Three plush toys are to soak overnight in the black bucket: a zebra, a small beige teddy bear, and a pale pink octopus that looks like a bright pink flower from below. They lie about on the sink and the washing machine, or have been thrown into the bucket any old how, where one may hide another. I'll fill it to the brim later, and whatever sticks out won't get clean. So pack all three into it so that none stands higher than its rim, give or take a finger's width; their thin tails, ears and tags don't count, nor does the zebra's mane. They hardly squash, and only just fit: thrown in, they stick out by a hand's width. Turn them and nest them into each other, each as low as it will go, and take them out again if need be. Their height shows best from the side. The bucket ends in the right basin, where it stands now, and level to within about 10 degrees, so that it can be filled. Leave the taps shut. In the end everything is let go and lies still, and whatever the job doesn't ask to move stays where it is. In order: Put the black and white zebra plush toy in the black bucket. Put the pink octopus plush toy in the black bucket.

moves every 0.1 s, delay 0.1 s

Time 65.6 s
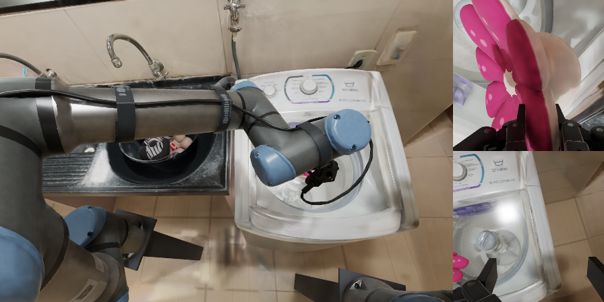C560 R611577311511589543597500475087 L523649325477592533419501441027

L498472503498502499490
L495470505497504498490
L491467510495508496490
L489466513493511495490
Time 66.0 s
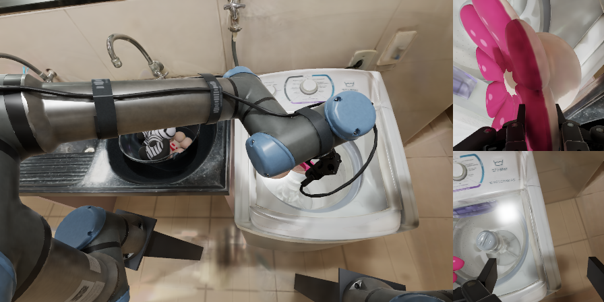C560 R611577311511589543597500475087 L522639326480593531417501444027

L486466515492512494490
L486466515492512493490
L485466514492512493490
L485466514492513494490
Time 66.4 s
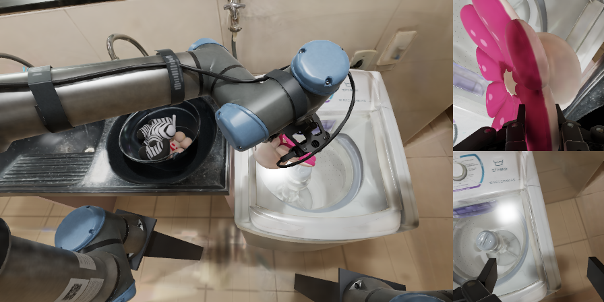C560 R611577311511589543597500475087 L518626331492597524410504456027

L485466514492513494490
L486465515492512494490
L492478510494507496490
L497491505498503498490
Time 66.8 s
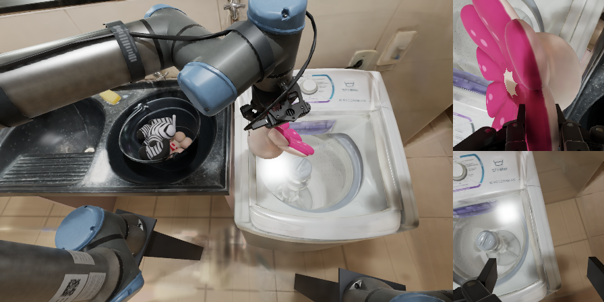C560 R611577311511589543597500475087 L513614335503599515405507470027

hold
hold
hold
hold
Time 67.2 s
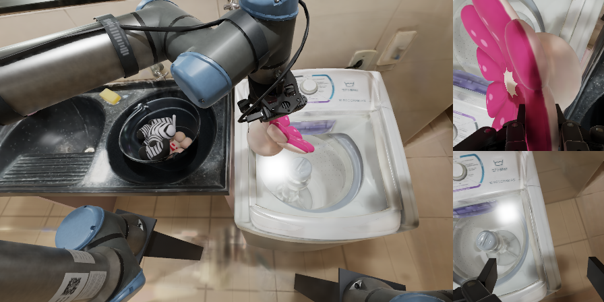C560 R611577311511589543597500475087 L512613336504599514404508472027

hold
L497501503
L490503510498500500490
L479505520497500500490
L467507529496500499490
L456508537495501499490
L447510542494501497490
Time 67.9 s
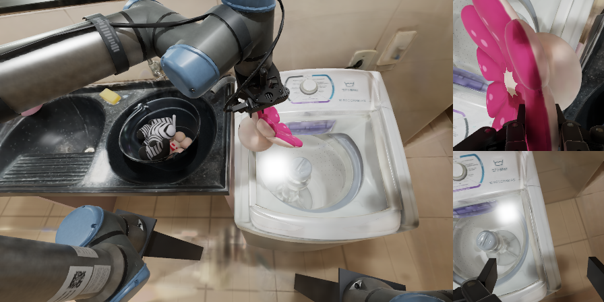C560 R611577311511589543597500475087 L504615344504599510404507472027

L438512544494501496490
L430513543494500494490
L424513542495501493490
L419513538496500492490
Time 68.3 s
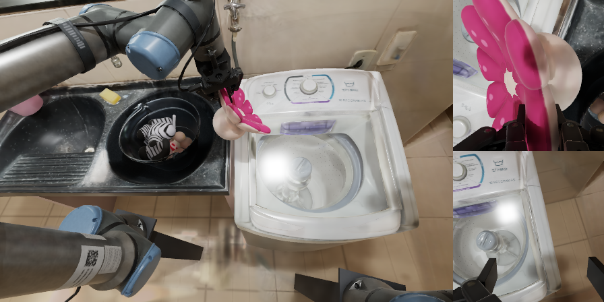C560 R611577311511589543597500475087 L481619359510599503405510472027

L416514533498500490490
L415514528500500489490
L416513522502500488490
L418512516504499488490
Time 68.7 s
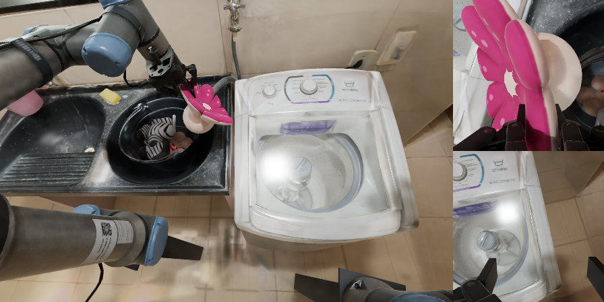C560 R611577311511589543597500475087 L450624371522597500406522472027

L421511511506498488490
L426511507508498489490
L432510503509498491490
L437509500510498492490
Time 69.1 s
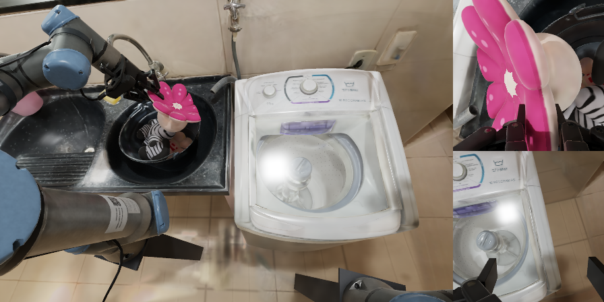C560 R611577311511589543597500475087 L422629375536593508411537473027

L443507498511498494490
L451506497511497495490
L459505497510497496490
L467504497508497497490
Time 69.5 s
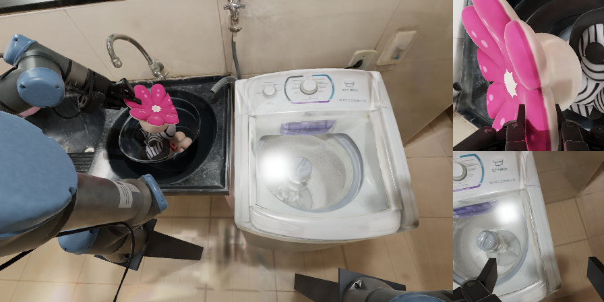C560 R611577311511589543597500475087 L402631375543588521415547476027

L476503497507498499490
L486502498504499500490
L494501499
L498500500
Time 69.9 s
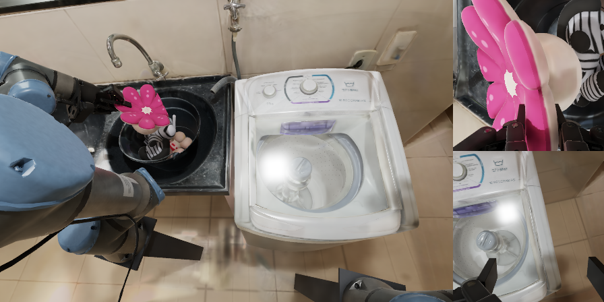C560 R611577311511589543597500475087 L394632374543585529416550477027

hold
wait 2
L501501502500502499490
L506509506498509498490
L513520511496519495490
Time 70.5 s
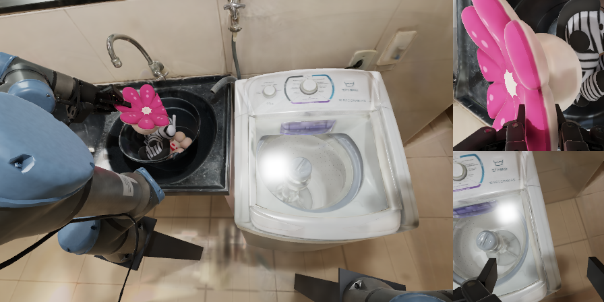C560 R611577311511589543597500475087 L394633374544585528416551479027

L521532515493528493490
L526541517493533491490
L531549516493535490490
L534554512494534488490
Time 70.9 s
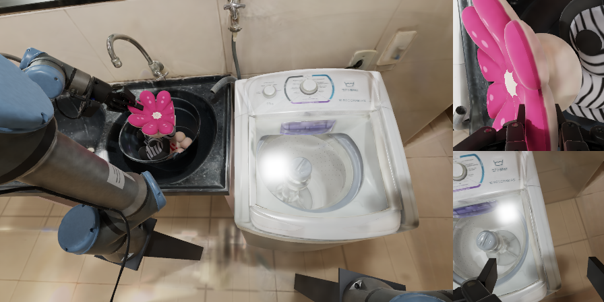C560 R611577311511589543597500475087 L401644379558582504418557504027

L533553508494531488490
L528545504495525490490
L519530502497516494490
L510514500498507497490
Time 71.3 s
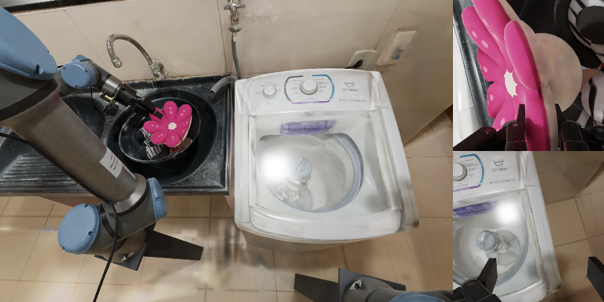C560 R611577311511589543597500475087 L412662382565572476433569527027

L503504500
hold
hold
hold
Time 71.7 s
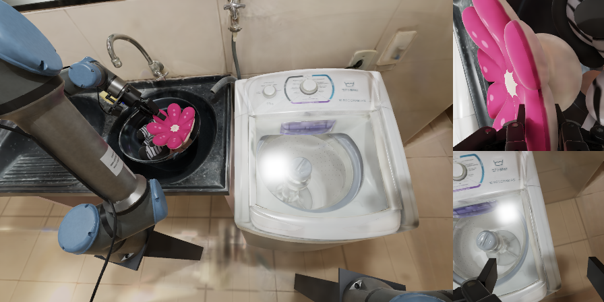C560 R611577311511589543597500475087 L413664382565571473435570528027

L500501500
L500502500
L500503500
L500503500
L501503500
L501503500
L501503500
